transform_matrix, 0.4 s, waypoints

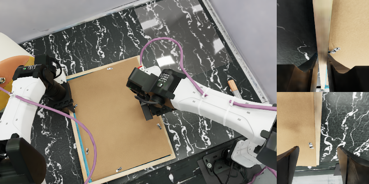R 240 -116 85, 11 -6 -99, 0 -100 6, 68. L 380 198 20, -7 -6 -100, -5 -100 6, 15. Camera 142 2 757, 27 -10 -96, -35 -94 0
right matrix: 0.994 0.000 0.106 0.240 0.007 -0.998 -0.063 -0.116 0.106 0.064 -0.992 0.085; gripper: 0.068
left matrix: 0.996 -0.050 -0.074 0.380 -0.055 -0.997 -0.058 0.198 -0.071 0.062 -0.996 0.020; gripper: 0.015

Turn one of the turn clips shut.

right matrix: 1.000 -0.015 -0.001 0.198 -0.015 -0.997 0.078 -0.108 -0.002 -0.078 -0.997 0.083; gripper: 0.070
left matrix: 0.997 -0.051 -0.055 0.384 -0.056 -0.996 -0.075 0.194 -0.051 0.078 -0.996 0.020; gripper: 0.009
